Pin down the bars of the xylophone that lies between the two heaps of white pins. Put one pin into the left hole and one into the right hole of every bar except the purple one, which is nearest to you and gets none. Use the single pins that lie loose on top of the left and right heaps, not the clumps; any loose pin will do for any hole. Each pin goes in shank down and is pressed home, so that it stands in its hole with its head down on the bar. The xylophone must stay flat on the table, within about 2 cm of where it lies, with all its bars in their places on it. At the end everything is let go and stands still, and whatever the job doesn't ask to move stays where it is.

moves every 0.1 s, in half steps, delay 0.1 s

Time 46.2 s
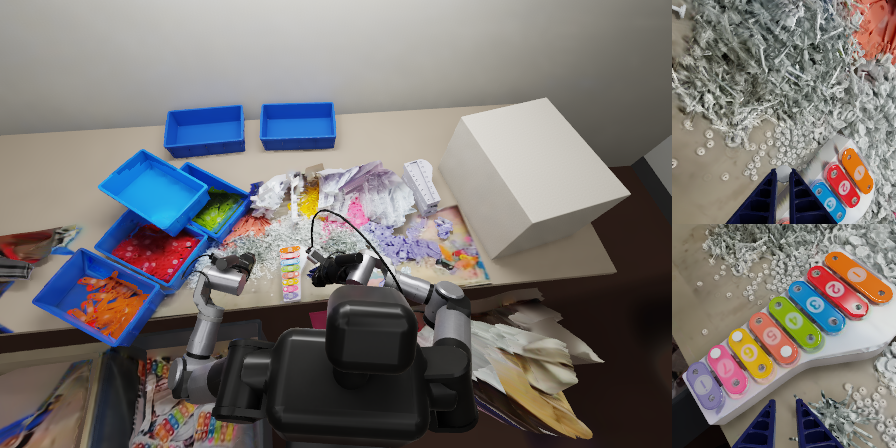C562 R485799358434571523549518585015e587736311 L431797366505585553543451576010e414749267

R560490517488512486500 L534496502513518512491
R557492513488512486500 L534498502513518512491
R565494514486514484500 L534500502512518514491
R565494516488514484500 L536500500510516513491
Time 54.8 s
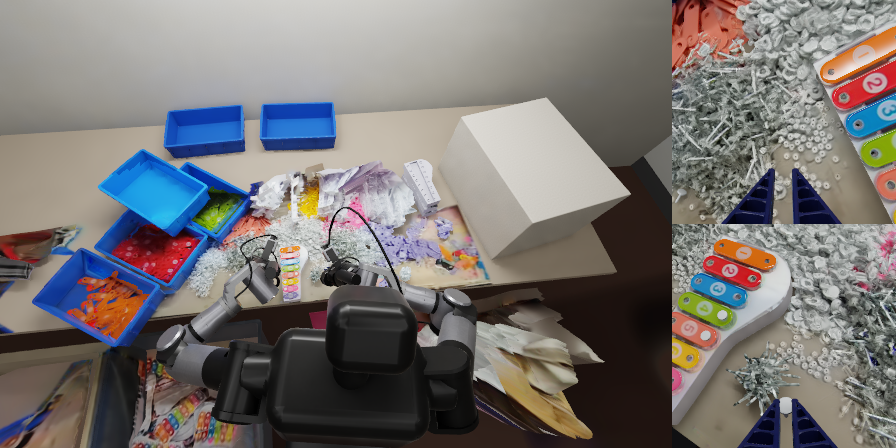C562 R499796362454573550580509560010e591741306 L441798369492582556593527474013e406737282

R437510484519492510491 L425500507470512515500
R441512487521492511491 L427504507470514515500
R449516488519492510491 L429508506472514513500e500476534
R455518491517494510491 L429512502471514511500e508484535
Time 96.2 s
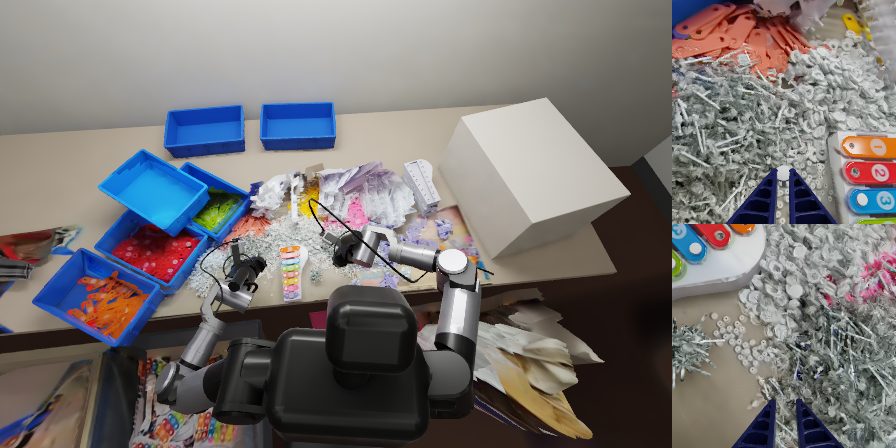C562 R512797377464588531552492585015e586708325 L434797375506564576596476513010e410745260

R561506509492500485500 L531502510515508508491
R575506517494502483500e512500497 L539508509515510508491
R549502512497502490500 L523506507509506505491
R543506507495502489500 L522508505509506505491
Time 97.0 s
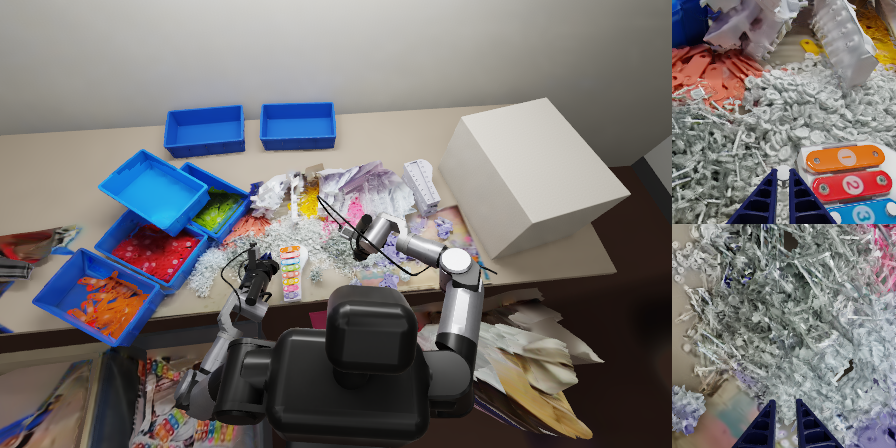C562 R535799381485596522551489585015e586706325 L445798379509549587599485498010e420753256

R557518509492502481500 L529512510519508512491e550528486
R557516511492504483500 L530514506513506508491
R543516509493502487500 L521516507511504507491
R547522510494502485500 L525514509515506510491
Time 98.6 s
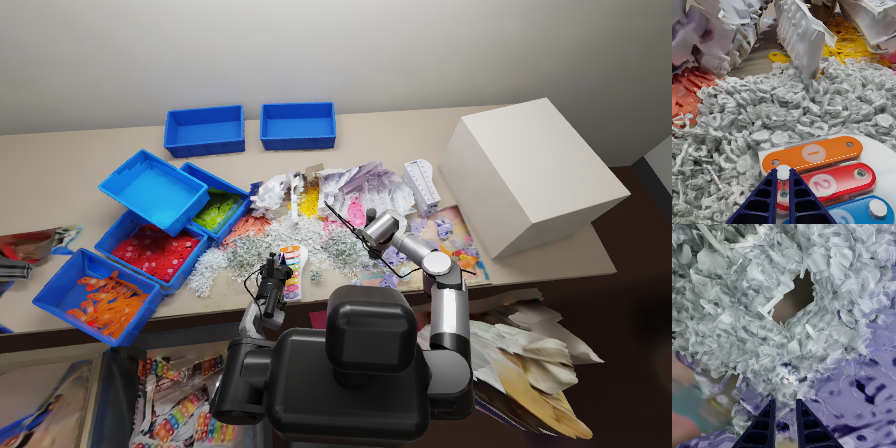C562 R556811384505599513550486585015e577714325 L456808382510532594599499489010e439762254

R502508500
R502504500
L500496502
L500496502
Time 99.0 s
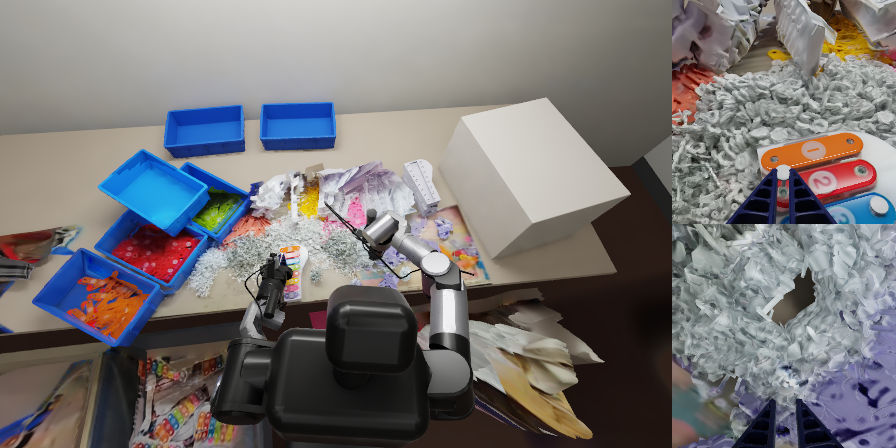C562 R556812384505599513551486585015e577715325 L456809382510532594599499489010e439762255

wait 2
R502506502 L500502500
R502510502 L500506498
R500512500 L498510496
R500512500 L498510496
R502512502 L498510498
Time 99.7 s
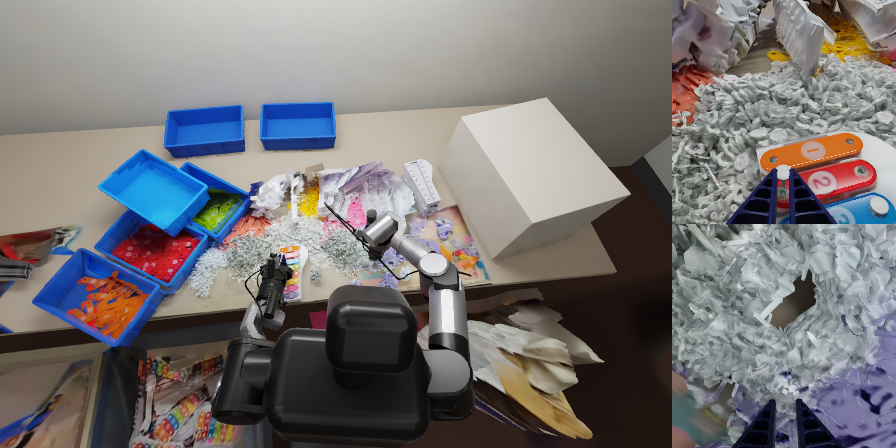C562 R556814384505599513550486585015e575716325 L456809382511532594599500489010e440762255

R502508502 L498510498
R502508500 L500510500
R500510500 L500512502
R500506500500500500484 L500512500
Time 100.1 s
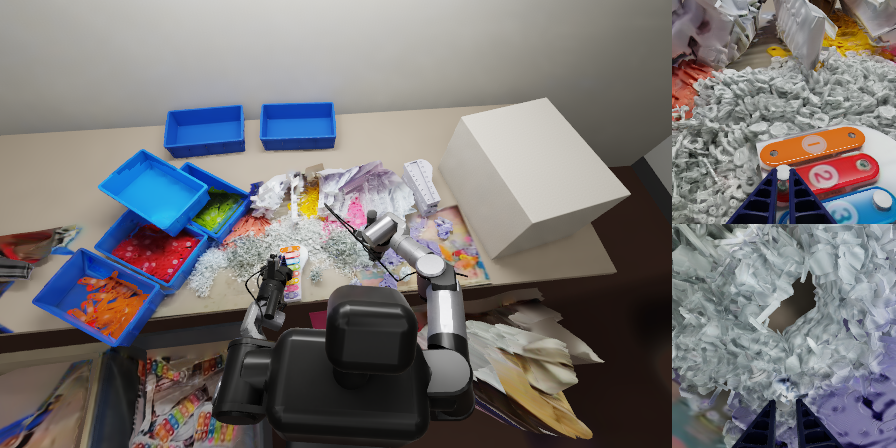C562 R556816385506599513550486585015e574717324 L456811382510532594599500489010e441762255

R500502500500500500484 L500512500
R500500500500500500491 L500508500
R500500500500500500491 L500504500
R500500500500500500491
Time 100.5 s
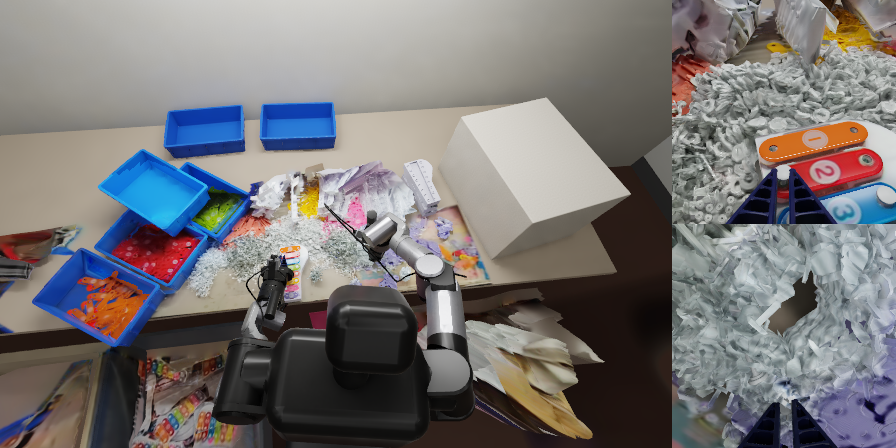C562 R556817385506599513550486585010e574718324 L456812382510532594599500489010e442762255

hold
R498494500 L498502498502500500514
R498490500 L498502498502500500506
R498484500 L498494498
R498482500 L498484498
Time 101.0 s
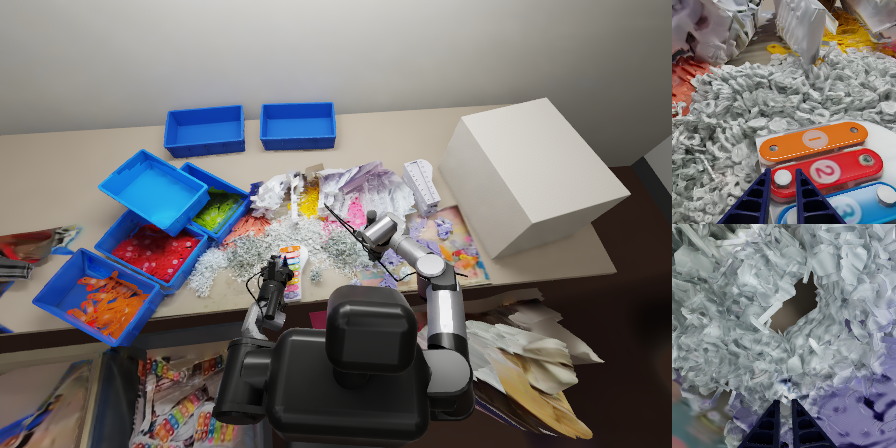C562 R556815385506599513550486585010e574717324 L456812382510531594599500489017e442762255

R494480499 L500486498500502500491
R492480497 L500496498500502500491
R486478496502500502491 L500508500
R485476494502500504491 L500518500
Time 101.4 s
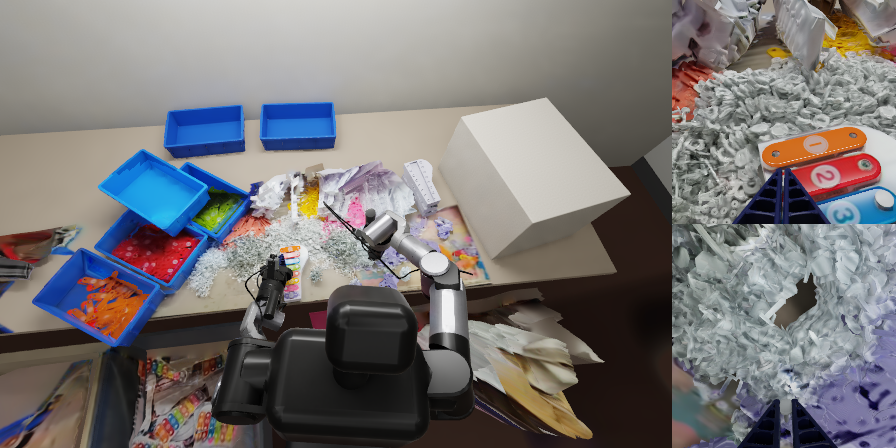C562 R555812384505599513551486585010e577714325 L456811382511532594599500488004e440762255

R479474493503498506491 L500514500
R475474491505498509491 L500506500
R469476490507496513491 L496488498
R467476490506496515491 L492472497498498498500
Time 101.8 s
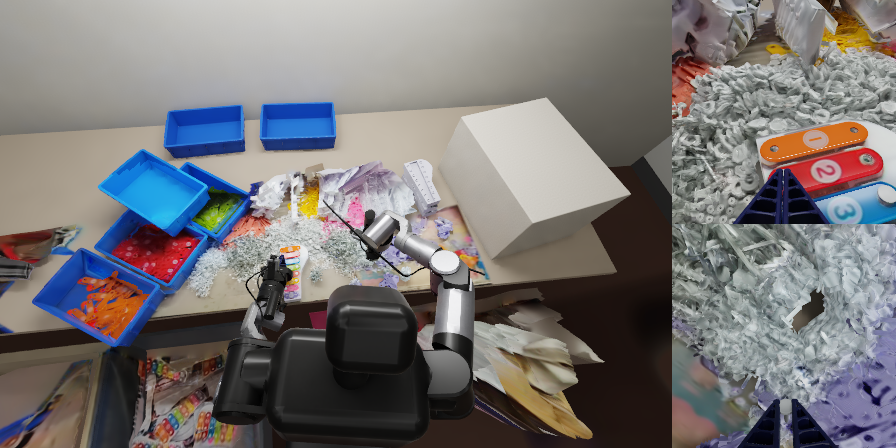C562 R551807382500599516551486585010e583711325 L456812382511532594599500488003e440762255

R469480488507498513491 L484460498496494485513
R469486486507498513491 L478458499491490475513
R469488486506498515491 L476466499489488471507
R471488486506498515491 L480474500488486468500
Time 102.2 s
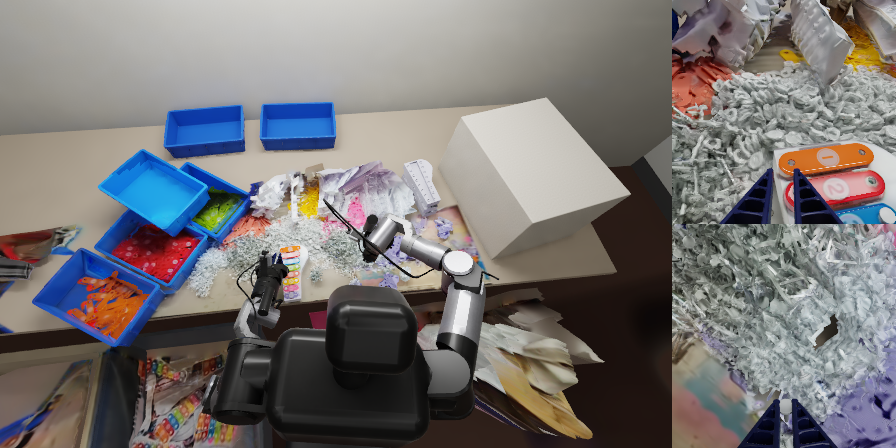C562 R545803380490597521551487585010e590709323 L452805382510536593599486495015e434760254

R469488486507498513491 L478482499487484470500
R467488486507498513491 L478482499489484471500
R467488486506498515491e524512487 L480484500489484471500
R467490486506498515491e522514487 L478486501489484471500
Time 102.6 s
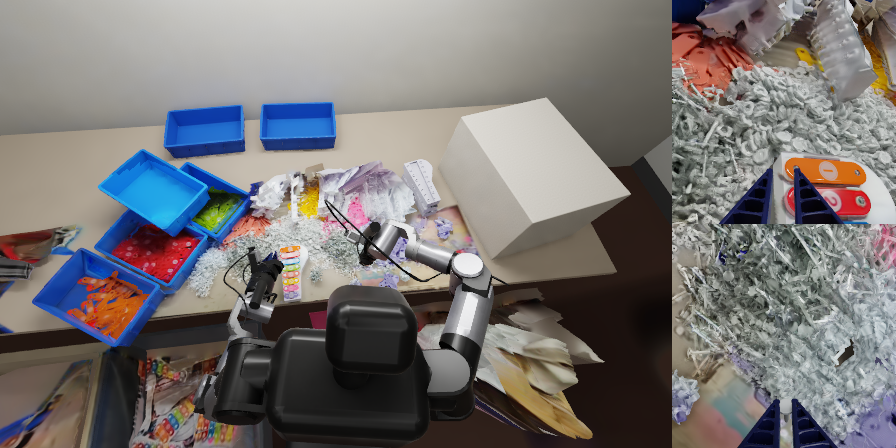C562 R539801378480595526552488585010e595709322 L448802381508543590593463509016e429758255

R466492484504498515491 L478486501489482471500
R466490484505498513491 L475486503489482473500
R465490486507498513491 L477486503489480471500
R464492484506498515491 L475488503489480471500
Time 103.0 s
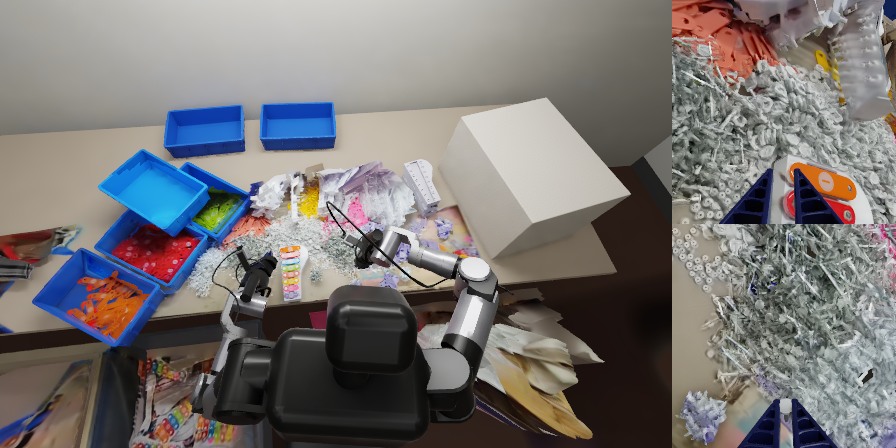C562 R532799375471591529552489585010e599711319 L444800381507550586580446525016e427757256

R464494484506498515491 L478488501491480471500
R464494484507498513491 L476488501491478473500
R464494484507498513491 L476490501489478473500
R464494484506498515491 L475490503489478473500
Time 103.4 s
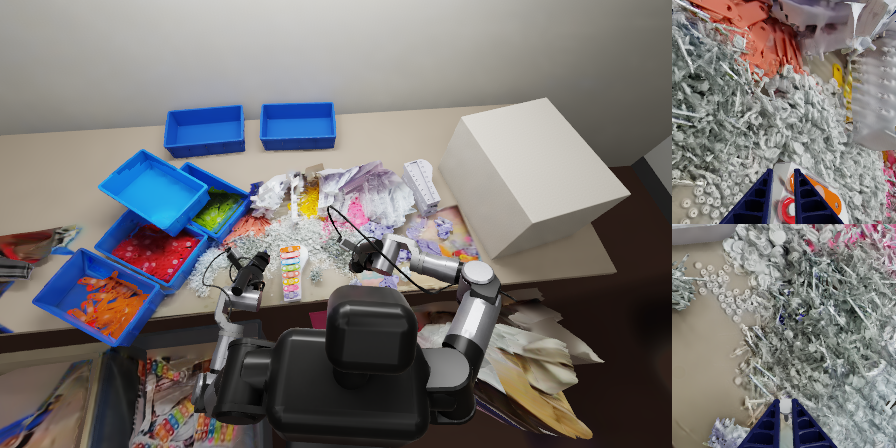C562 R524798372461586533552490585010e601713317 L439799380505556582561433542016e428758258

R464494482504500515491 L473490503491476473500
R462494481505500513491 L473490503491476473500
R460496483507498513491 L474492501491476473500
R460496481506496515491e504534482 L471492503491474475500
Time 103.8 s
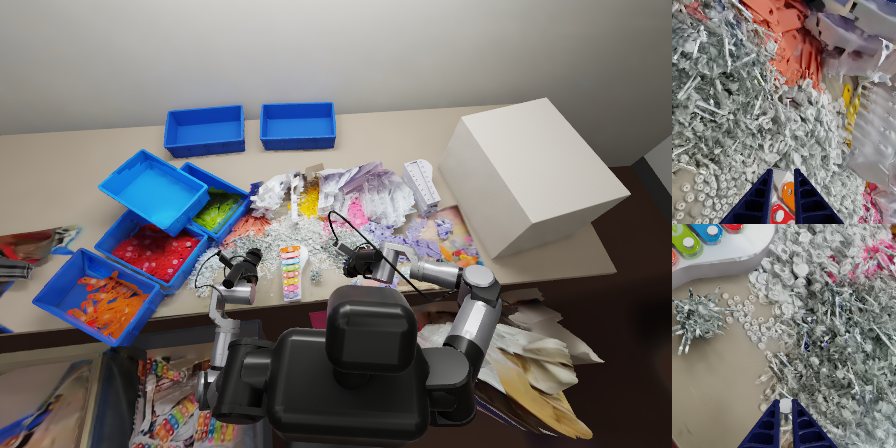C562 R517797369453580537552491585010e602716315 L434797380504562578538427556016e429759261

R462498481504498515491e504536482 L472496501491474475500
R460498481504498515491 L471494503491474475500
R460496481506498515491 L472496501491472475500
R462498483506500515491 L472494501491472475500
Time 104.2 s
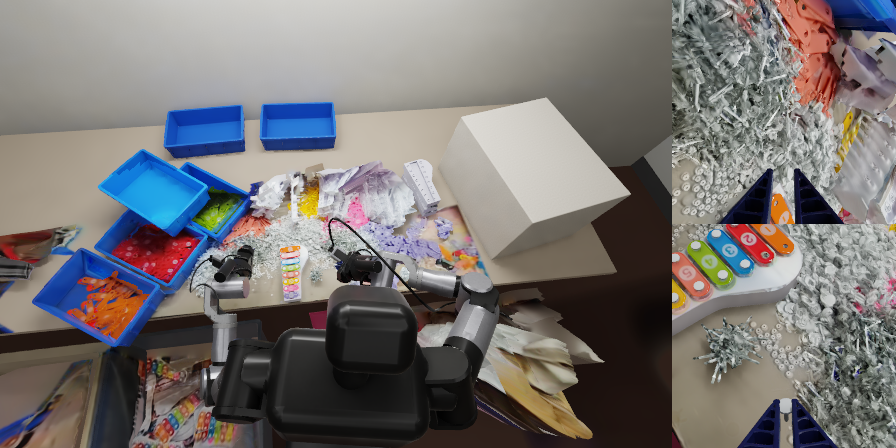C562 R509796366444573540552493585010e603723312 L429797380502568573512427567016e431759264

R462500481504498515491 L472498501491472477500
R462500481504498515491 L471498503491472477500
R464500484505498513491 L472498501491472477500e494496519
R464500482504498515491 L470498500493472477500e492494517
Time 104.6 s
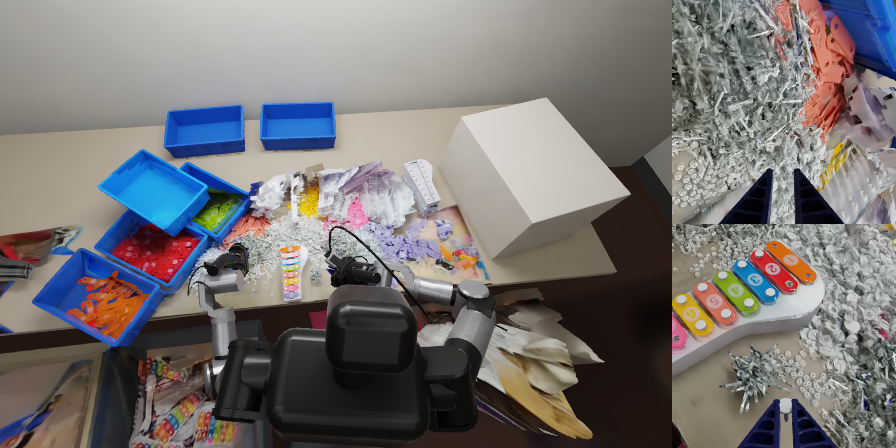C562 R501797362437565542551494586010e602730309 L423796380500573568485433573016e432760269

R465500486506500515491 L468498500492472479500
R468504484505500513491 L470500500490470479500
R465504486504498515491 L472500501492468479500
R469504488506500515491 L472500501492468481500
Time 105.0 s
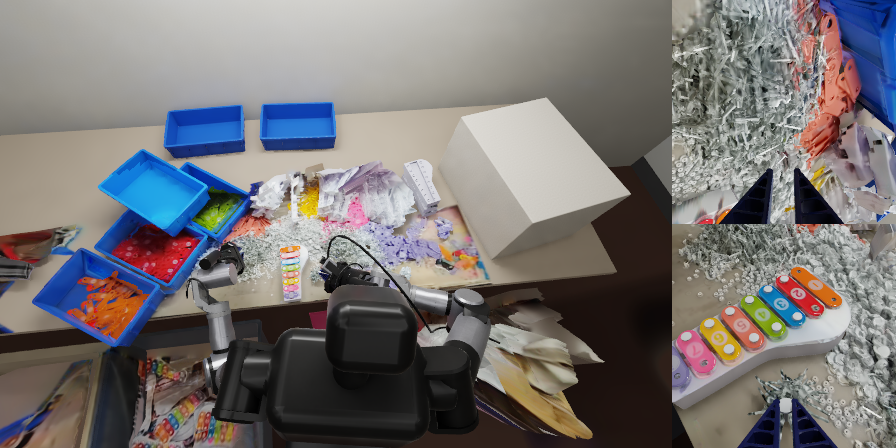C562 R493797359430557544550496586010e600737304 L417796379498578563459442571016e432759274

R471506488505500513491 L472502501492470481500
R471506486504500515491 L471500503492470481500
R473506491507500513491 L472502499492468481500e493492521
R473510487505500513491 L472502501492468481500e494492519
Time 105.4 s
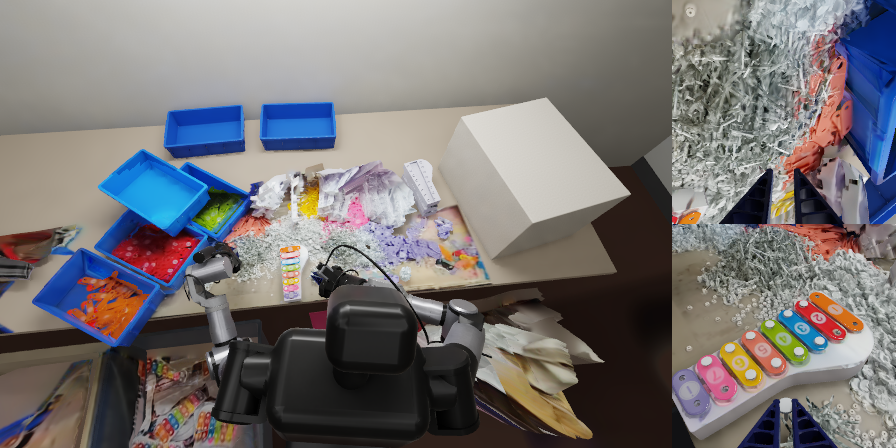C562 R487798356424547545550497587010e597744298 L412796379496582557436455562016e432758279

R475506491505498513491 L470504498492468483500
R479510491505498513491 L472502501494466483500
R481510494505500513491 L472504501494466483500
R481512492505500511491 L474504501492466483500
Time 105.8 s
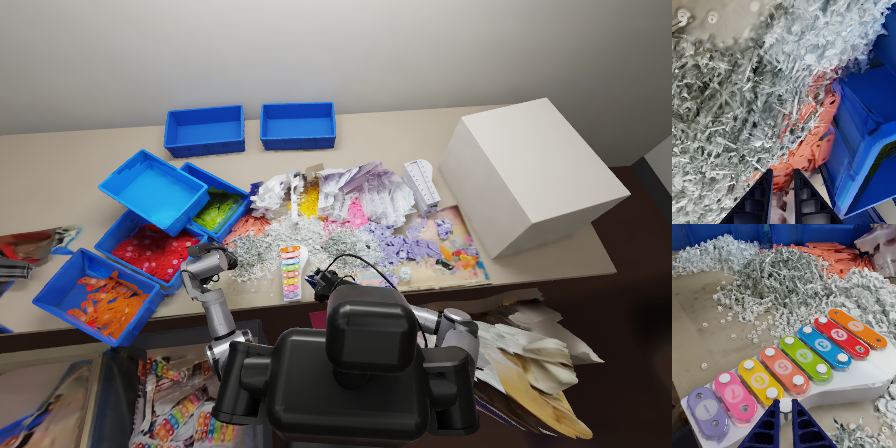C562 R481799354419537546549498587010e594749293 L406797379494586550417467546016e432757284

R483510494505500509491 L476504501492466485500
R485510494503500508491 L474504501493466487500
R487508494503500508491 L474506499493466487500
R488510497503500506491 L474506499493466487500
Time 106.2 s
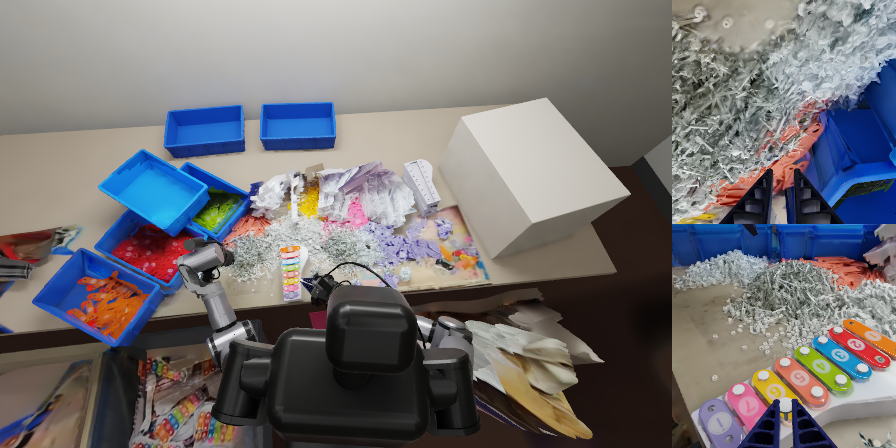C562 R477800352416530546548499588010e590753289 L401798378492590543405480525016e433755290

R490510497501500506491 L476504501493466487500
R490510497501500506491 L476506501493464487500
R490510497 L476506501495464489500e494486519
R492510499502500502491 L476506499495466489500e492486519
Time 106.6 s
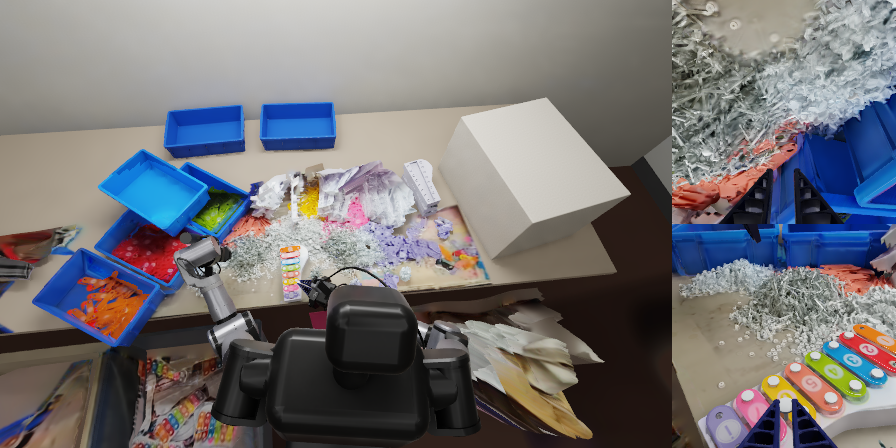C562 R474802351415525546548500588010e587756286 L396799378490593536401490499016e433752295

R494508499502500504491 L476508499493466491500
R496510500 L480508500493464489500
R496508500502500502491 L482508500495464491500
R494506499 L480510500495464491500
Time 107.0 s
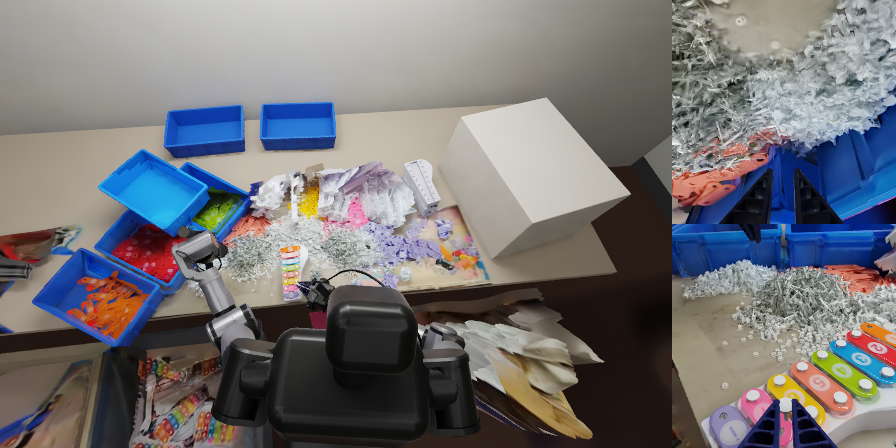C562 R472804350414523546547500588010e584757285 L392800377489595529404496474016e433749300

R496510500 L480510502495464491500
R498508500 L478510501495464493500
R498508500 L480512502495464495500
R498506500 L480514500495464495500
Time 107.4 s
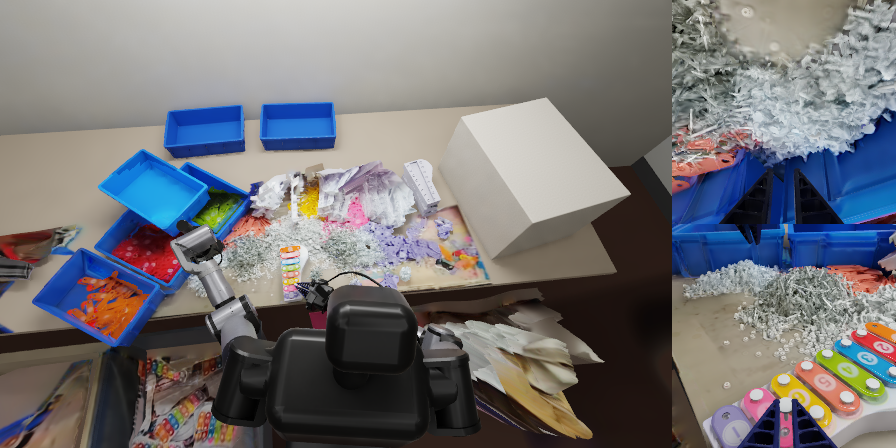C562 R471806350414522546547500588010e583757285 L388802377487597521414500448016e432745306

R500506502502500502491 L480518500497464496500
R500506502 L478522499497466496500
R502506502 L488516501498482498500
R500502502 L492514501498490500500
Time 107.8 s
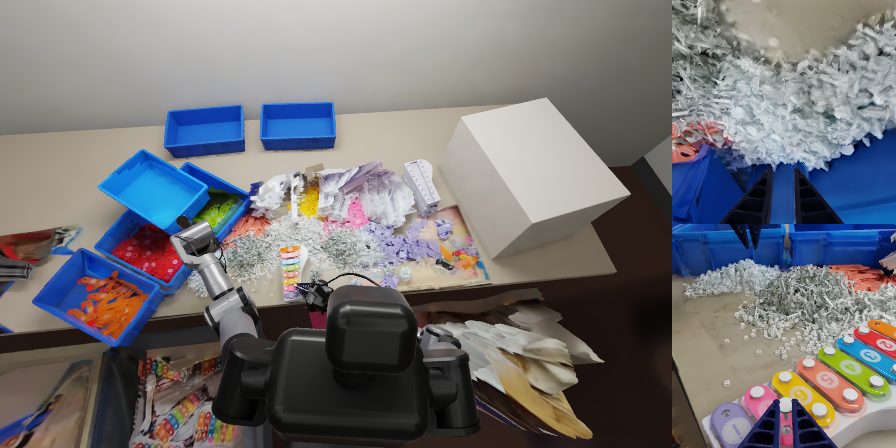C562 R471807349414521546547500588010e581758284 L384805377486598515429500429016e431741310

R500504502 L490516501498490500500
L490514501500492498500
R502502500 L494512499
R502502500 L496512500500496500500
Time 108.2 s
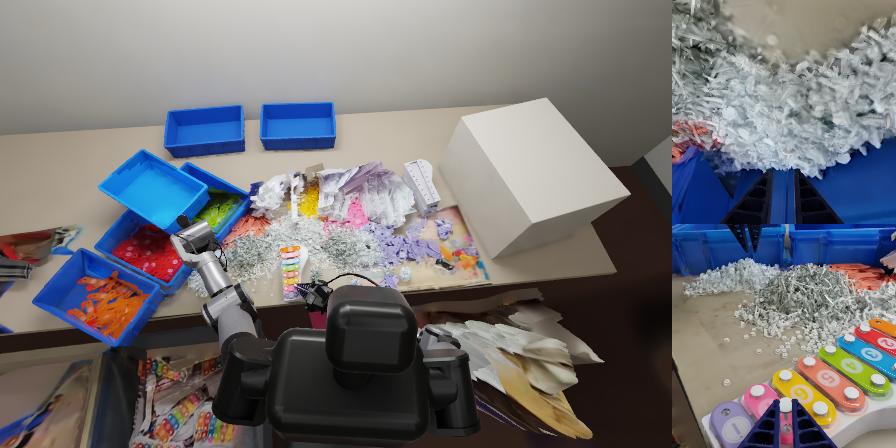C562 R471807349414521546547500588010e581758284 L382808377486598513434500425016e431738311

R500504502 L496512502
R500504502 L496512502
R500502502 L496512500
L496508500
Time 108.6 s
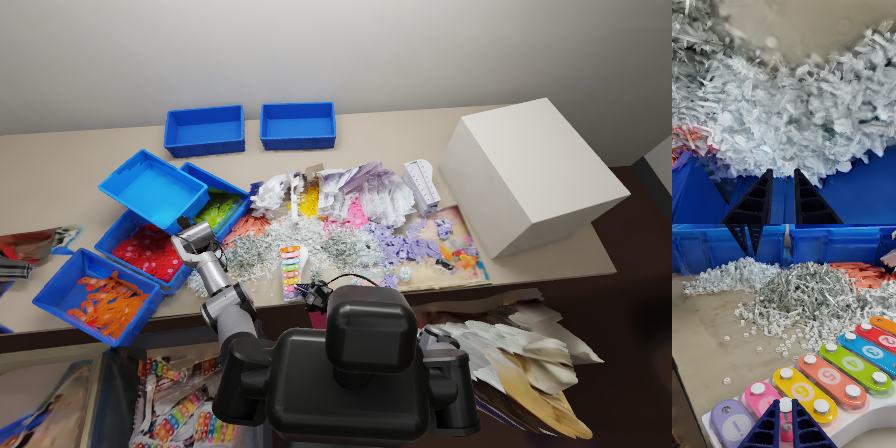C562 R471808349414521546547500588010e581758284 L382810377486598513435500424016e430738312

L496504500
hold
hold
hold
hold
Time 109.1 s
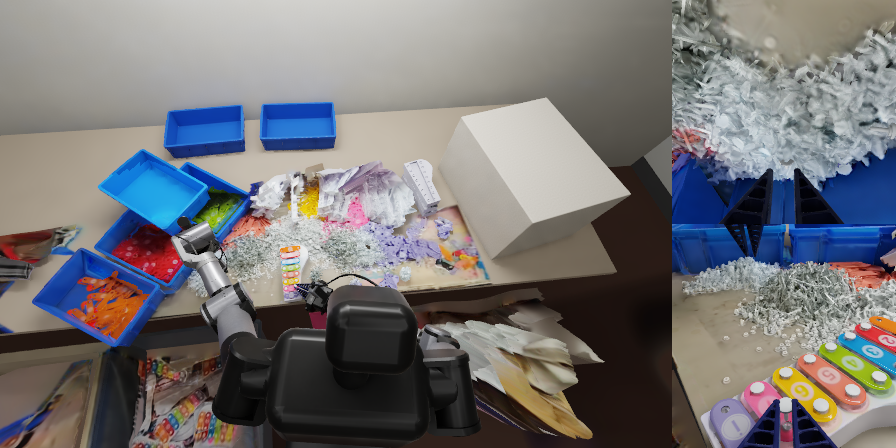C562 R471808349414521546547500588010e580758284 L382811377485598513435500424016e430738312

hold
hold
R502500500 L498506500
R502502498 L496510500
R504502498 L496510500
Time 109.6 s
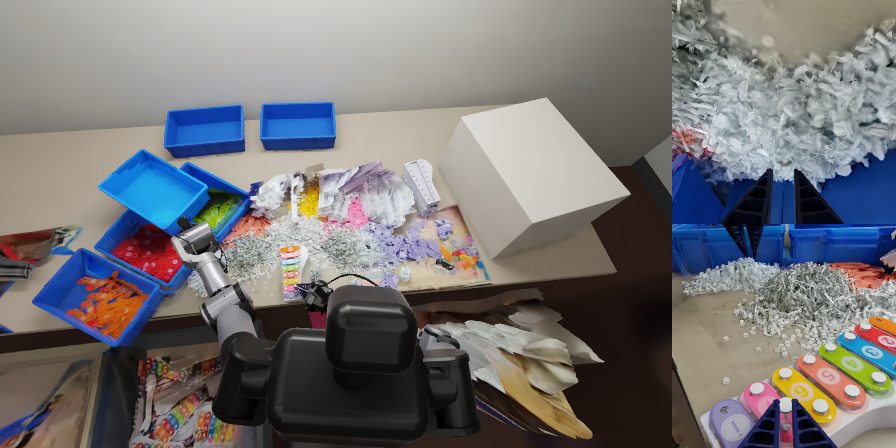C562 R471808349414521546547500588010e580758284 L381812377485598513435500424016e430738312

R504502498 L498510502
R504502498 L500510502
R504502497 L502508502
R502506496 L502508502
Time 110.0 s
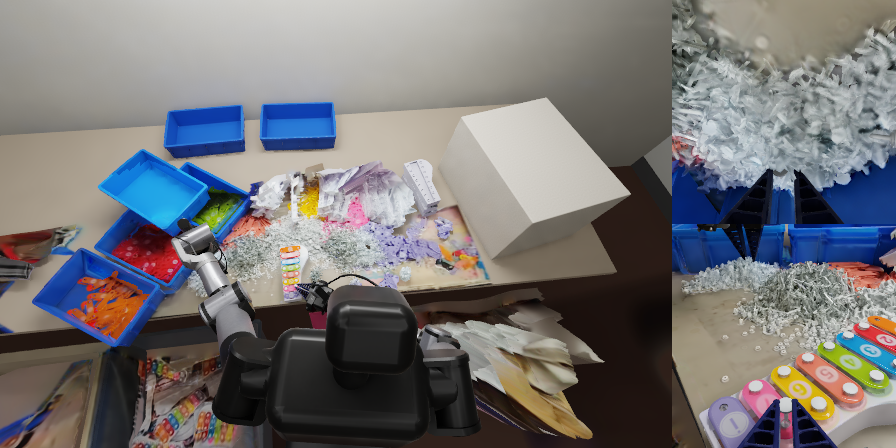C562 R471808349414521546547500588010e581758284 L380814377485598513435500424016e429737312

R500508498 L500508502
R500512500 L500506502500500500484
R500514500 L504504500500500500484
R498510500 L506504499500500500491
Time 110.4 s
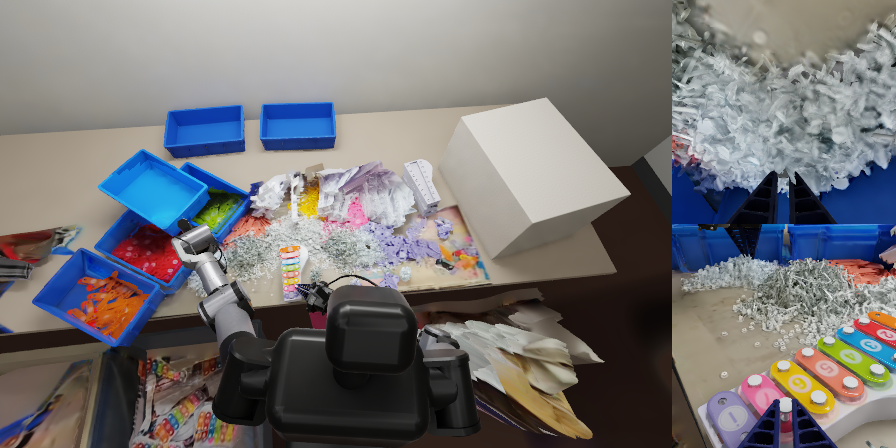C562 R472810349414521546547500588010e580758284 L380815377484598513435500424009e429736312

R498510498 L506504499498502498491
R500512498 L506504499498502498491
R500510498 L506504499
R500506498 L506504499
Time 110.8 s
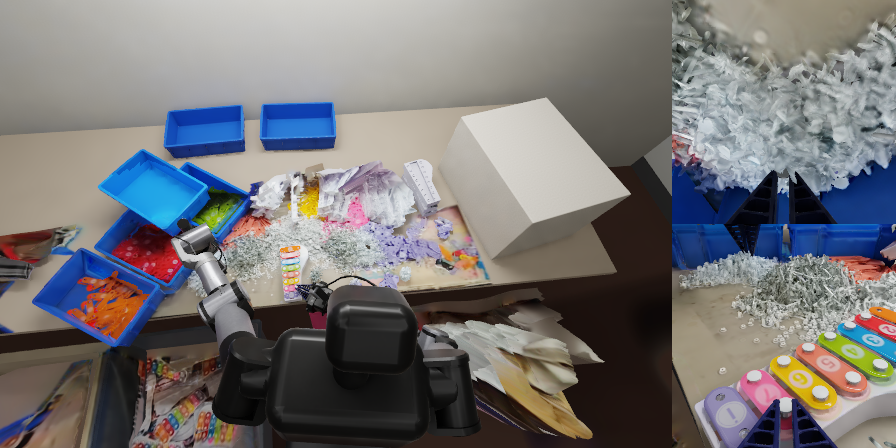C562 R471812350414521546547500588010e579759284 L380815377485598513435500424009e429736312

L504504498
L504504498
L504502498
R500500500 L500500500
hold
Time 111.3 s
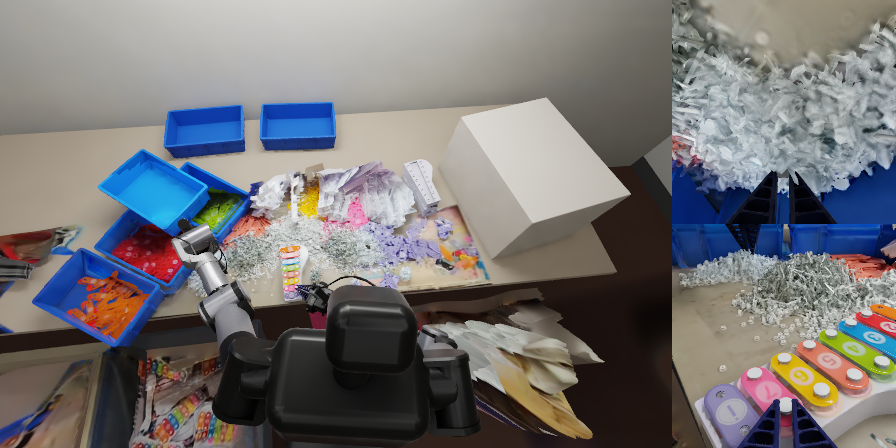C562 R471812349414521546547500588010e578759284 L380815377485598513435500424009e429736312

hold
hold
hold
R500500500500500500514 L504484500
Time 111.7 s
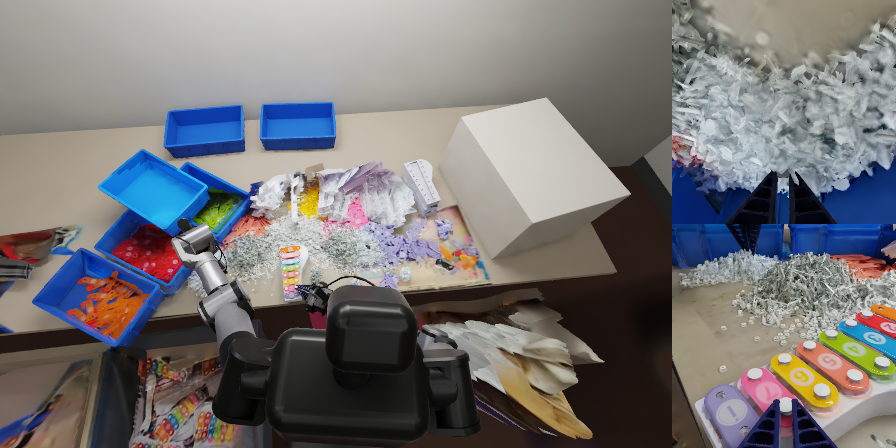C562 R471812349414521546547500588010e579759284 L380815377485598513435500424010e429736312

R500500500500500500506 L508468501
R502490500 L517458508503514506491
R504478498 L525452509505528509491
R502480498500500502490 L527462509505532509491
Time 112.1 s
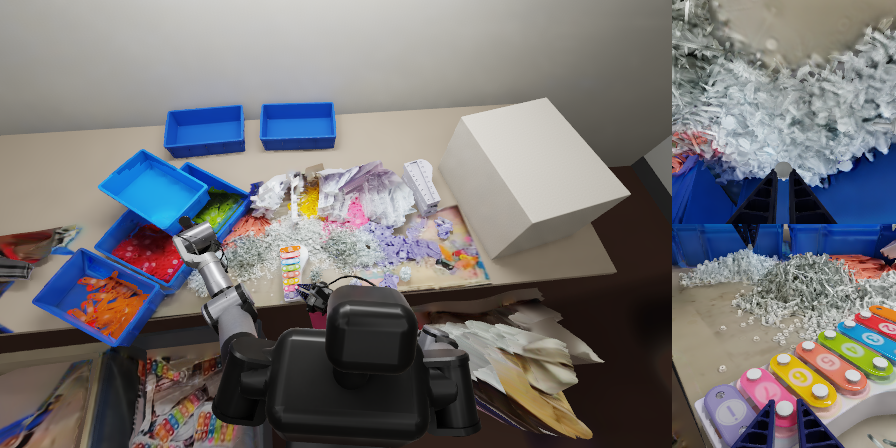C562 R472811349414521546547499588016e579758284 L384809377485598514429499429010e431740311

R498492498500500502491 L521468511507534513491
R500508500 L525478507505536513491
R500518500 L523480507505534513491
R500514500 L519480506505534513491
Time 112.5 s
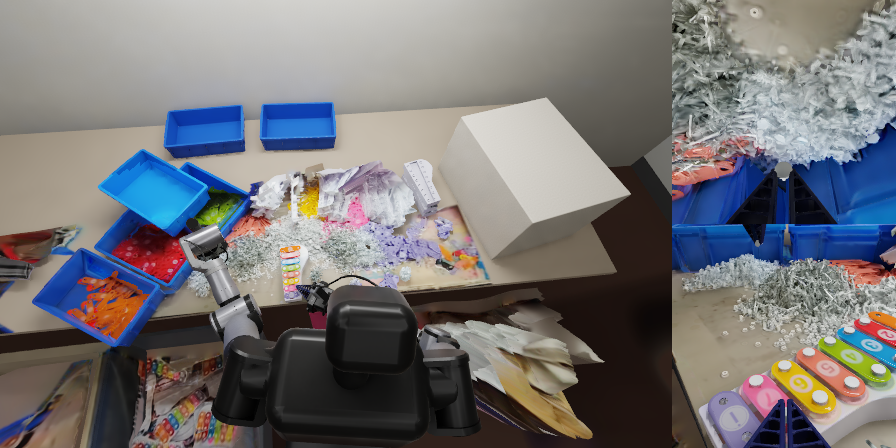C562 R472810349414521546547500588004e580758284 L390804379483596521413495450010e435747305

R500506500 L521484507503534512491
R504484502 L521484507502534514491
R508468503498500500500 L525486507502534514491
R517456508484504502512 L525486507502534514491
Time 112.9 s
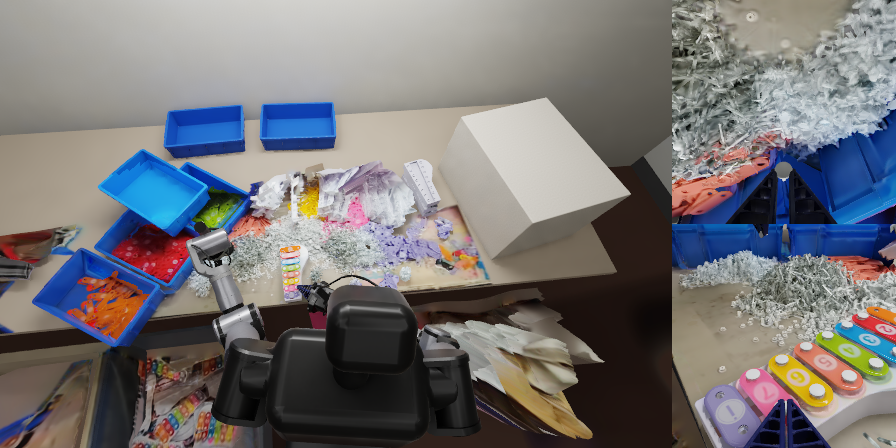C562 R473810350414522546547500588004e581758285 L396802380480594527404487474010e437751301

R527454513471506503512 L527486507502534514491
R528460515469508504507 L527488507502534516491
R525470511467508504500 L527488507502534516491
R525480509465510504500 L529488508502534516491
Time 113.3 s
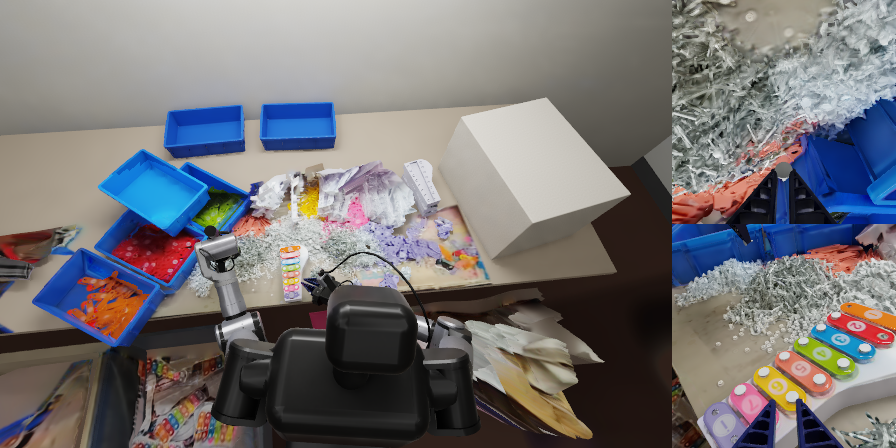C562 R479803353416530546553520583015e591752290 L402800380478592533403477499010e438754296

R525480513468510502500 L531488508502534516491e485508474
R525484511466512502500 L533488508502532518491e483506476
R525484513468512502500 L525488507502532520491
R527486513468514502500 L529488510502534520491
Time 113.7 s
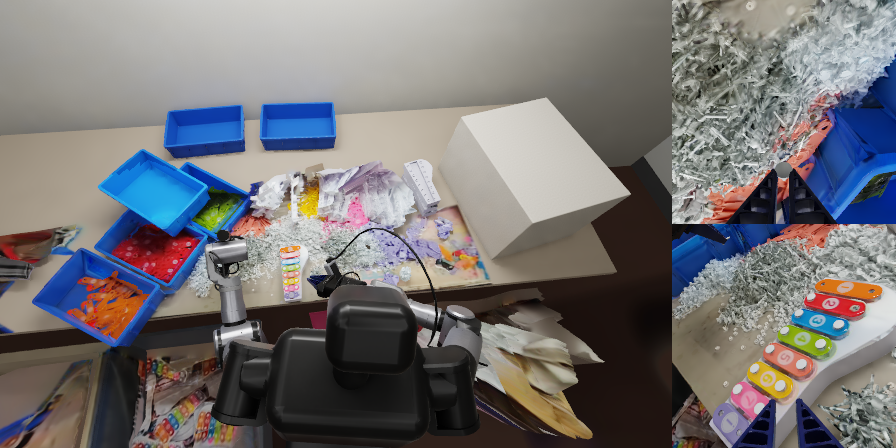C562 R485800355420541544559542569015e597746296 L409799381476589539409466522010e436756291

R528486515468514502500 L529488510502532520491
R530486516468516502500 L531490510502532520491
R532488516468516500500 L531490510502532520491
R532490516468518500500 L531490508499532522491
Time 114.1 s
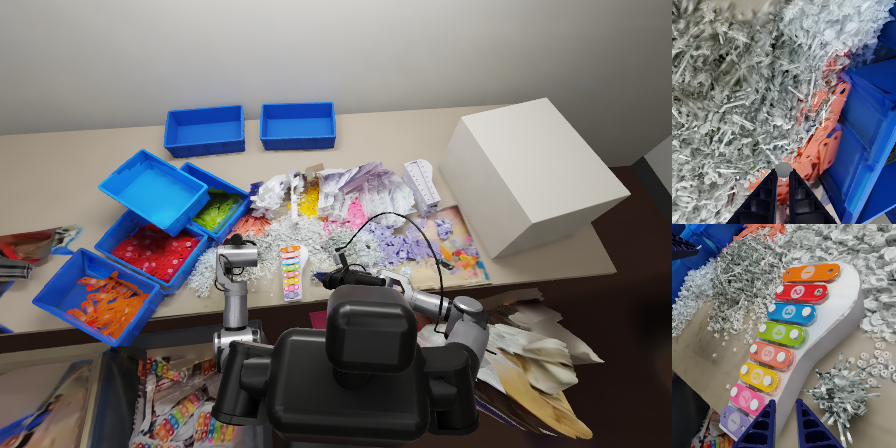C562 R492798358424551541565558548015e600740301 L417798383475586545422454543010e435757287

R534490520470518500500 L533490508499532522491
R532490518469520502500 L533492510501532522491
R536492520470522500500 L533494510501530522491
R538494519470522500500 L533494508499530524491
